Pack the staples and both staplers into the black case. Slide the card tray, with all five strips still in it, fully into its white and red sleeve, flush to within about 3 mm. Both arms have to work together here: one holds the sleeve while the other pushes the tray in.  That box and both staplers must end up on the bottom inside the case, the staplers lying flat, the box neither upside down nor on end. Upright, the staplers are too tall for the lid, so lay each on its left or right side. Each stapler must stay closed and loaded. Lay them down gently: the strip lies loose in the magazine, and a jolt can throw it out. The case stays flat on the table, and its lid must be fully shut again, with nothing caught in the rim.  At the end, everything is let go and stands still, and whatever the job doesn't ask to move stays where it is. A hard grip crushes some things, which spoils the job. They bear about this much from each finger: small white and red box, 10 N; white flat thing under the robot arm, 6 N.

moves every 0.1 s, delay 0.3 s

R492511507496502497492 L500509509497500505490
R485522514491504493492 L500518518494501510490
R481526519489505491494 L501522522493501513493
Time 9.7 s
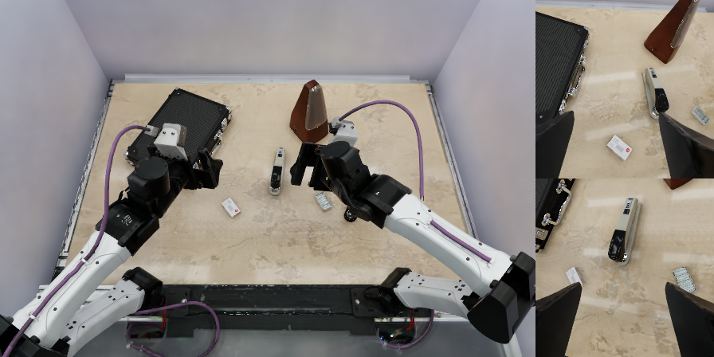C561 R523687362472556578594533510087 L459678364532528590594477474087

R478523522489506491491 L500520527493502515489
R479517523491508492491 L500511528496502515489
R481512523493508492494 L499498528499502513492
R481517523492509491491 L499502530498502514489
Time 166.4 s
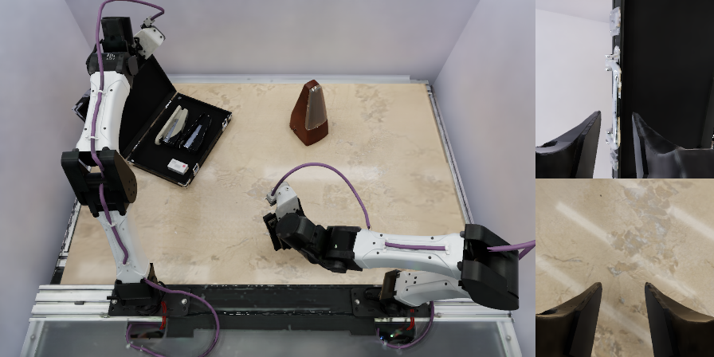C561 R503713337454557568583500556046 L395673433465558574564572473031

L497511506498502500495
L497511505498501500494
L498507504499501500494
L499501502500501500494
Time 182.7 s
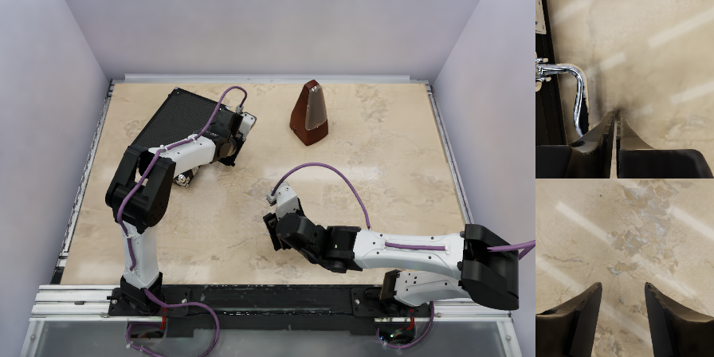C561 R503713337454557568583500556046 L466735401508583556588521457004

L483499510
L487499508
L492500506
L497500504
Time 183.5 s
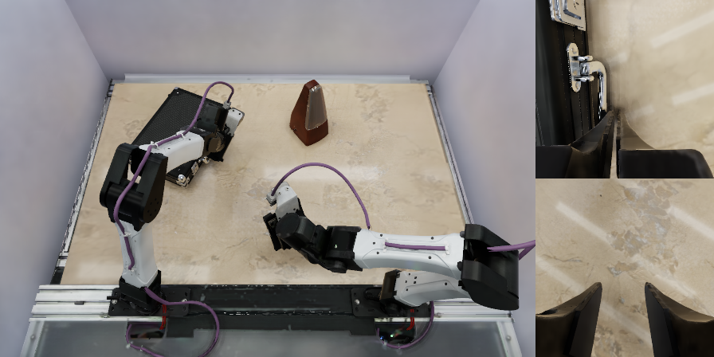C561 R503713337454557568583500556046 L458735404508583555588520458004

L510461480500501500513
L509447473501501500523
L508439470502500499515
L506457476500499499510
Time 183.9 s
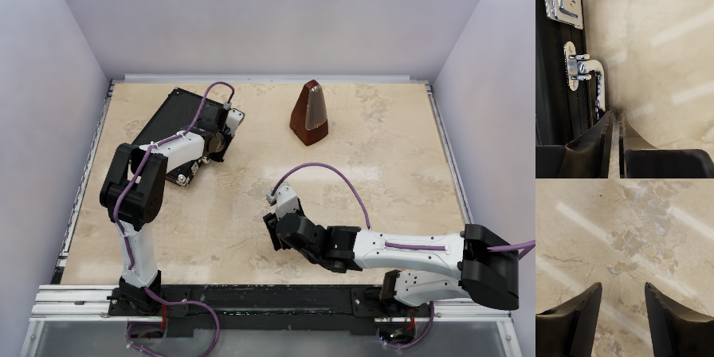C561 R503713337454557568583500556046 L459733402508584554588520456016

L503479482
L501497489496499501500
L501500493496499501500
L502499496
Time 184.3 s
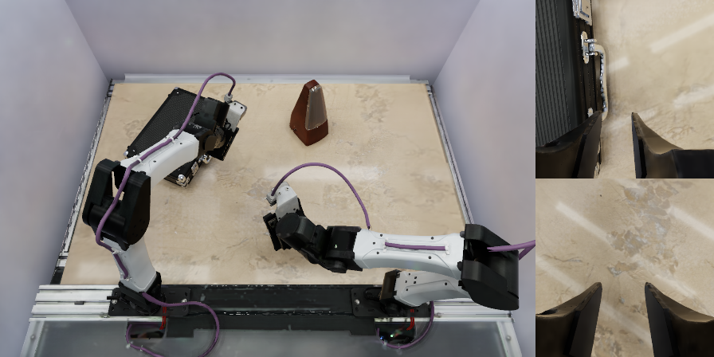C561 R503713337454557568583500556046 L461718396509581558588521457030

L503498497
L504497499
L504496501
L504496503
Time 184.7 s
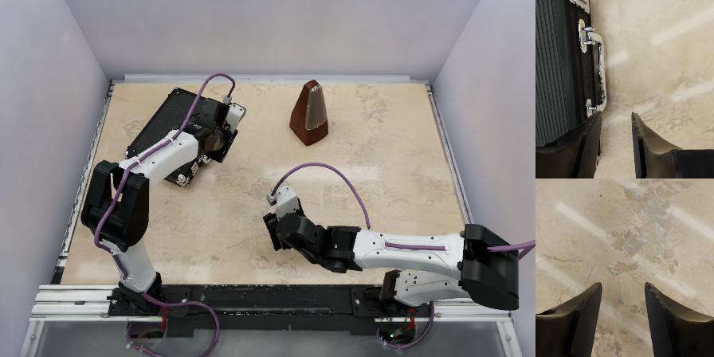C561 R503713337454557568583500556046 L460719394508583555588521457030

L502498502
hold
hold
hold
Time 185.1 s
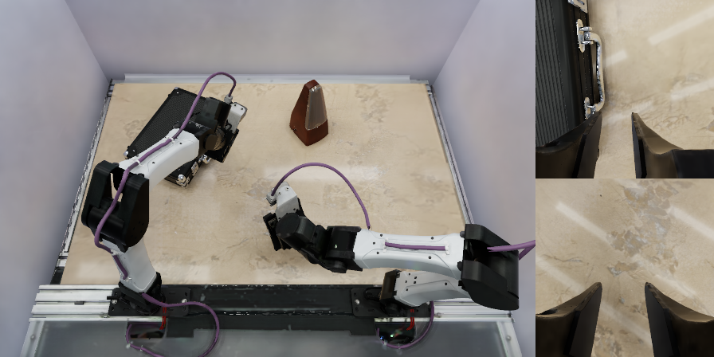C561 R503713337454557568583500556046 L461717395508583556588520457030

hold
hold
hold
hold
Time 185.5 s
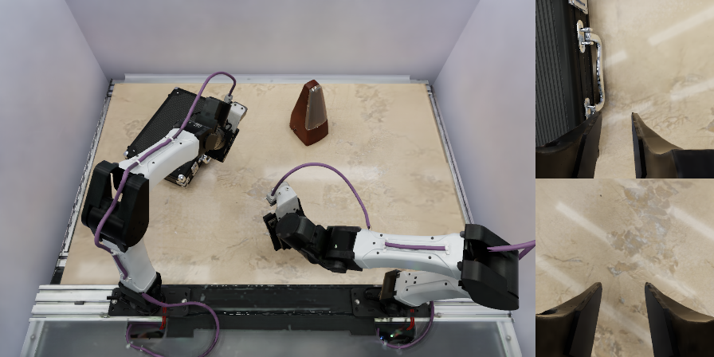C561 R503713337454557568583500556046 L461717395508583555588520457030

hold
hold
hold
hold
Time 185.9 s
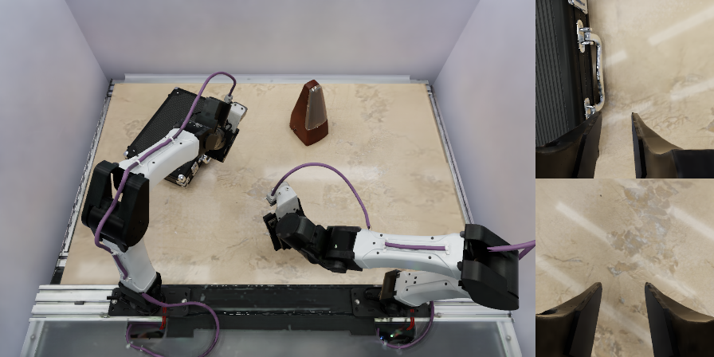C561 R503713337454557568583500556046 L461717395508583555588520457030

hold
hold
hold
hold
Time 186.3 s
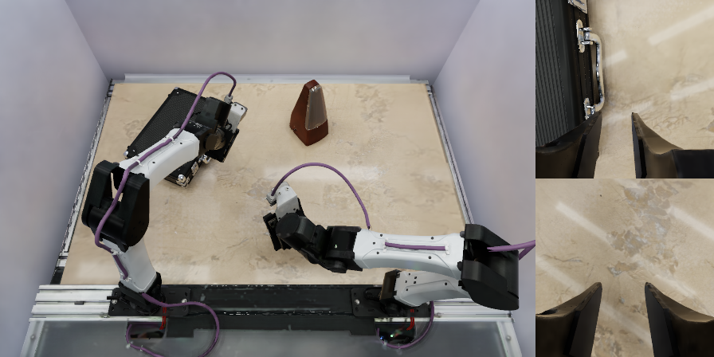C561 R503713337454557568583500556046 L461717395508583555588520457030

done
